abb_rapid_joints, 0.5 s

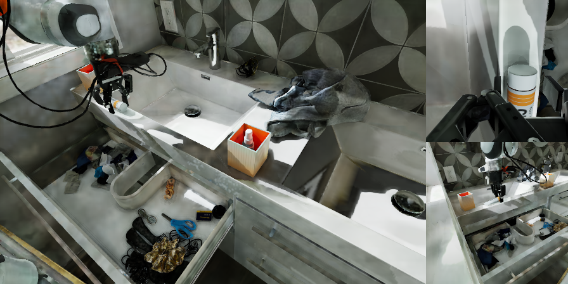R joints -4 10 13 -127 -2 131 -70, 511 83 12, -11 0 -99, -98 16 11, 49. Camera 111 -489 444, 62 35 -71, 44 -89 -5
MoveAbsJ [-4.1,10.4,13.2,-126.7,-1.9,130.9,-70.3], vmax, fine, tool0;
g_MoveTo 49.0;

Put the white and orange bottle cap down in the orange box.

MoveAbsJ [5.1,13.8,13.1,-121.3,-17.0,125.6,-51.2], vmax, fine, tool0;
g_MoveTo 48.8;
